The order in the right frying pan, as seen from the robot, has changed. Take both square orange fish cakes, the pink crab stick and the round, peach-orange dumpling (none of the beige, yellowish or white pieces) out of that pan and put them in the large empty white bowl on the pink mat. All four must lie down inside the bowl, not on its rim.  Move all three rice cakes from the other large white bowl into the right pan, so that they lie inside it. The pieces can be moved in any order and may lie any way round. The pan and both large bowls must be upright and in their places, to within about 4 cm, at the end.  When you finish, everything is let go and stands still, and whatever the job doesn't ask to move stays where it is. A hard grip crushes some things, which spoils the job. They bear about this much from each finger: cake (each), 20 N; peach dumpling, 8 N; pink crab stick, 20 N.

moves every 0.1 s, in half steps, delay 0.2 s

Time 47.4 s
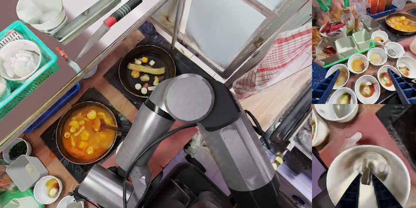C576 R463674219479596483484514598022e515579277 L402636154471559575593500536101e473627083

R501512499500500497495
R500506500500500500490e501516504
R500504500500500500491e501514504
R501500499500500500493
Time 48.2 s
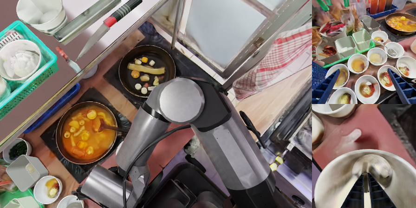C576 R463677218480597483484514598008e514582277 L402636154471559575593500536101e473627083

R499478501
R497458506
R493422516
R493400521
R490392544501504501500
R496396564503508500500
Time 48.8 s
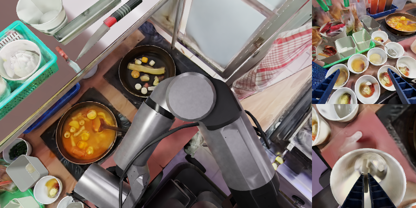C576 R463666220481597483484514598008e517577278 L402636154471559575593500536101e473627083

R505418599506514497500
R514438622508518494500
R522466639510522493500
R525484641511522494500
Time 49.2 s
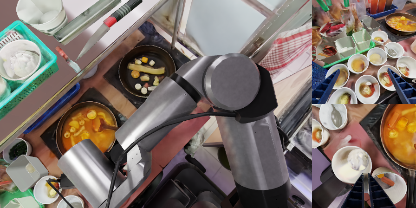C576 R465649235483598487490511599008e527569281 L402636154471559575593500536101e473627083

R531496636511522492500
R531500627511520492500e542488506
R521500595507516496500e528484500
R514498568506512497500
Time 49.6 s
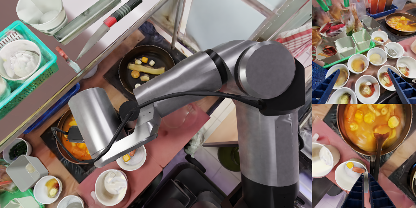C576 R471645265488599498506502600008e539567284 L402636154471559575593500536101e473627083

R506498531501506499500
R503498511
hold
hold
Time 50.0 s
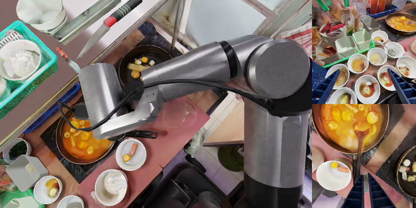C576 R472645273489599501511500599008e542566284 L402636154471559575593500536101e473627083

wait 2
R501502501e500500500
R506510503497498497500e499498499
R513520507496498496500e499496499
R518528513494498494500e499494496
R521534518492498491500e497492494
R525538528492502491500e497490494
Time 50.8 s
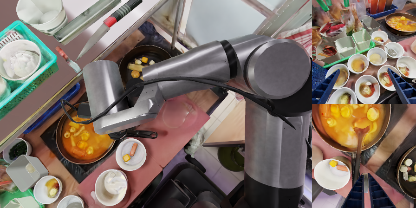C576 R475649274492600497509504600008e542565284 L402636154471559575593500536101e473627083

R528540537493502493500e497488494
R532540547494504494500e500486494
R534538559497506497500e501486493
R535534572500508500500e501484493
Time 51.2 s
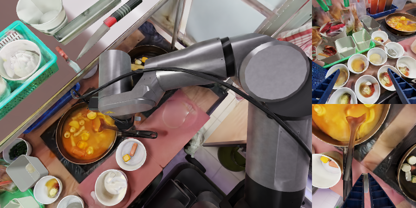C576 R480657281496599491510510599008e542563283 L402636154471559575593500536101e473627083

R539528585503510500500e503484492
R544520598508512503500e504484493
R545514608511514506500e506482492
R551504613514512506500e507482490
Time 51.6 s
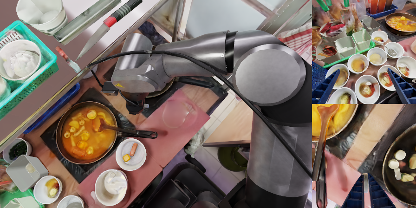C576 R488663297494599492515509598008e543560282 L402636154471559575593500536101e473627083

R555496617518512504500e509484492
R556488613521512504500e509484492
R556482608523510503500e509484492
R554478596521508501500e507486493
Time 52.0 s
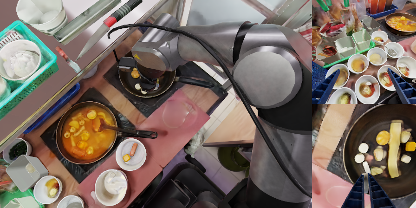C576 R496663317490599502522501598008e544557280 L402636154471559575593500536101e473627083

R547478578517506500500e506490494
R535482558514506500500e504492496
R520488534508504500500e501494496
R507494513e499498499
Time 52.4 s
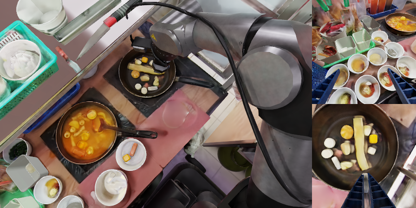C576 R507659336489598516528487595008e546555279 L402636154471559575593500536101e473627083

R499496504
R499498501
hold
hold
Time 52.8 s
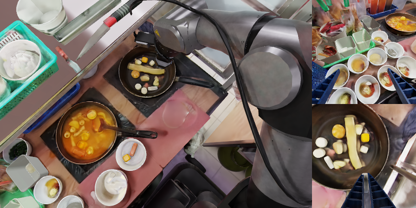C576 R508658337489598517528486595008e546555279 L402636154471559575593500536101e473627083

hold
R496516507501504501500
R493532513500508503500
R494558517497512503500
R491574523499516504500
R496576516499512501500
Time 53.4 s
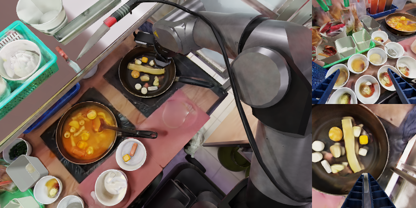C576 R507662339488598518532486594008e544558280 L402636154471559575593500536101e473627083

R500568506
R500548503
R501534501
R501518501500500500512
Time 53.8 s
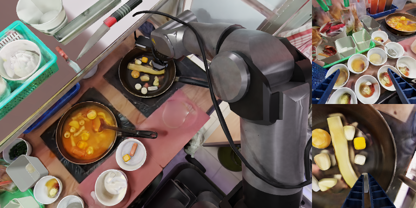C576 R505675342488598518538487592008e540566284 L402636154471559575593500536101e473627083

R501508499500500500512
R500502500500500500508
hold
hold
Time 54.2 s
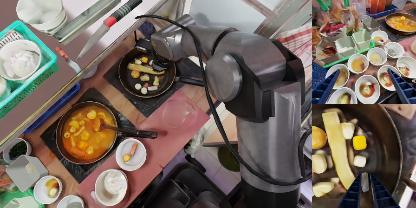C576 R505678342488598519538487592018e539568285 L402636154471559575593500536101e473627083

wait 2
R503482494
R504462493
R497450497503500503518
R489454500506498506518
R465458504508496514511
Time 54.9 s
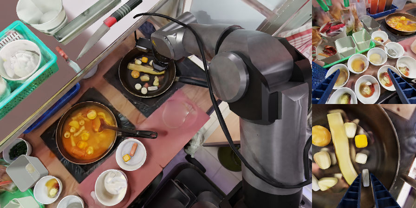C576 R506673341488598518538487592025e541565284 L402636154471559575593500536101e473627083

R443458508513494521500
R441472511513494521500
R448486510510494518500
R473496504506496508500
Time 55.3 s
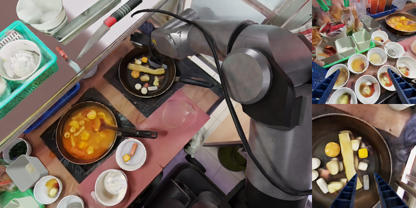C576 R496666343476594525536485592035e543561282 L402636154471559575593500536101e473627083

R494502500
hold
hold
hold
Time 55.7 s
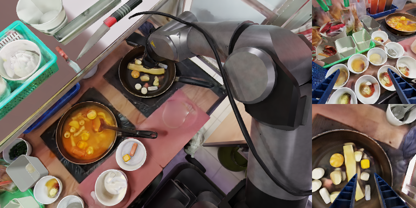C576 R493665343472592527535484592035e543561282 L402636154471559575593500536101e473627083

R496520507499506501500
R490542513497510503500
R489552511497506500500
R489552511
R490542510
R493534507
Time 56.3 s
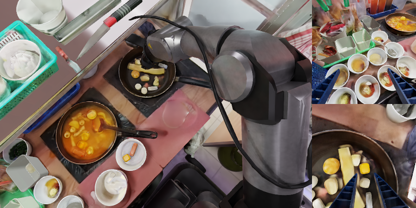C576 R490674346472592527539485591035e540567284 L402636154471559575593500536101e473627083

R496518504500500500494
R499506501500500500494
R499500501500500500488
R500500500500500500489
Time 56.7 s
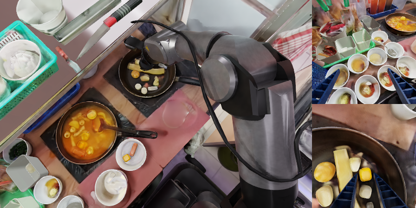C576 R490678347472592527539485591032e538572286 L402636154471559575593500536101e473627083

R499500499499500501492
hold
hold
hold
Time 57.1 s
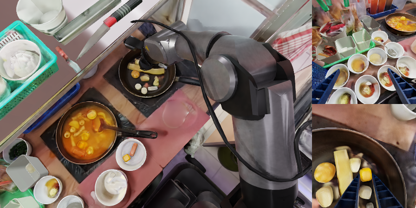C576 R489678347472592527539485591024e538572286 L402636154471559575593500536101e473627083

R501500501500500500506
R507482496
R511464489
R518430482
R524406476
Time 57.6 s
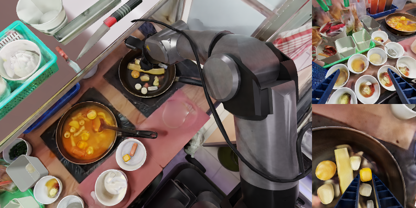C576 R490676346472592526539486591024e540569285 L402636154471559575593500536101e473627083

R521396468501494499500
R518396459503488497500
R506418438501470490500
R497438421500454483500
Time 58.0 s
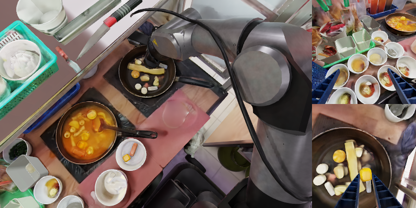C576 R496657339473593525535485593024e547555279 L402636154471559575593500536101e473627083

R485464408497440477500
R479480402497432477500
R473490400496430479500
R473494400493430482500
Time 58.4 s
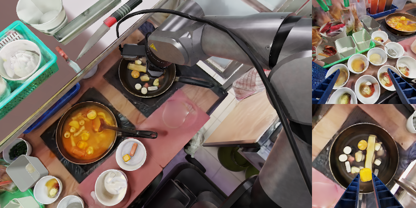C576 R496650323479597516499484599024e550547274 L402636154471559575593500536101e473627083

R472496401490428484500
R475498401489428486500
R478500401487430487500
R478502401487430490500
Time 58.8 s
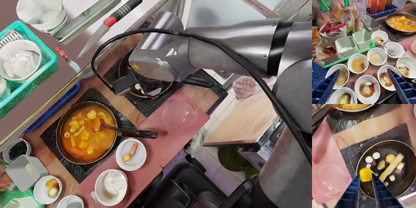C576 R491649301489599499443494582024e547546272 L402636154471559575593500536101e473627083

R476502400484428493500
R478500398482428496500
R478500398480430497500
R479502400479430499500
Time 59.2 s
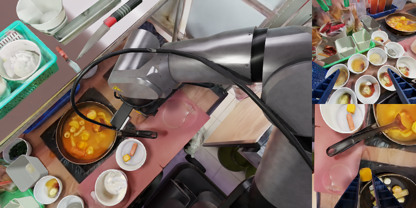C576 R487649281498599485410505542023e542548273 L402636154471559575593500536101e473627083

R479506400477430503500
R478508401475432506500
R479516405475438506500
R480524412476442507500
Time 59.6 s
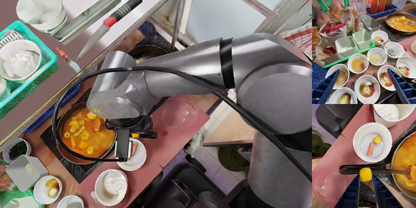C576 R482649261508595471401506491023e535552274 L402636154471559575593500536101e473627083

R489524435482458507500
R492520455487474504500
R496512479493488501500
R497504492e500514508
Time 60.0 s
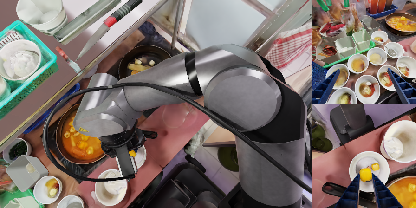C576 R480653248514592463407499463023e529557275 L402636154471559575593500536101e473627083

Re504508507
hold
hold
hold
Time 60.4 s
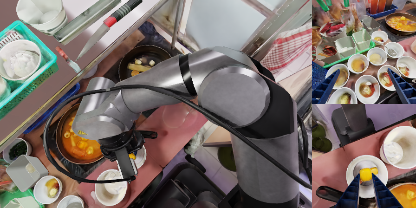C576 R479654246515591461409498459023e527559276 L402636154471559575593500536101e473627083

R500518497501496504500
R503536494504492507500
R510562487504486507500
R511578483504482507500
R514576483503488503500
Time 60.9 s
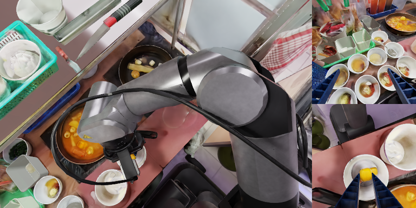C576 R479659246512592464410495456023e527560276 L402636154471559575593500536101e473627083

R511564486e487540513
R507546490e494536514
R504532487
R504516493500500500514
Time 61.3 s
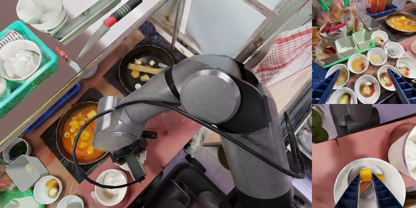C576 R480674243512593466414493450023e523566278 L402636154471559575593500536101e473627083

R503506497500500500508
hold
Re504508507
Re504508507
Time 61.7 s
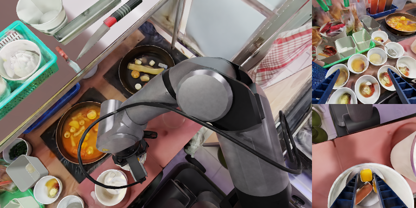C576 R481675242512593466414493450033e523569279 L402636154471559575593500536101e473627083

hold
hold
hold
R497484506
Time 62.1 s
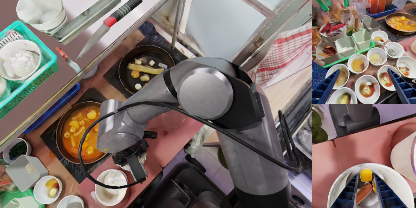C576 R481676242512593466414493450032e524569279 L402636154471559575593500536101e473627083

R496468513
R490442521499500501489
R487426527499500501489
R482414532501500501493
R480408534
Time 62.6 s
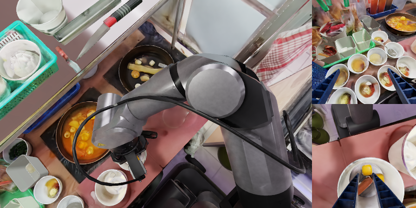C576 R480666246513593465414494450023e527566279 L402636154471559575593500536101e473627083

R483428525e518482499
R487450518e514490500
R494478508
R497492503
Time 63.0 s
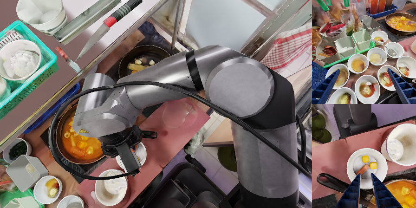C576 R478653251513593466414494450022e530562279 L402636154471559575593500536101e473627083

hold
hold
Re504500501
R500500500501502501500e503500500
R501504499504506499500e501500501
